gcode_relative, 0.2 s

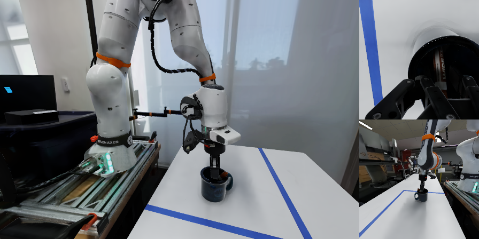R 392 6 83, 8 -2 -100, 7 100 -1, 35. Camera 335 -485 452, -16 95 -27, 99 16 0

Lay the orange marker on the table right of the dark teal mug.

G91 G1 X0.1 Y0.4 Z0.2 A0.0 B0.0 C0.0 S34.2
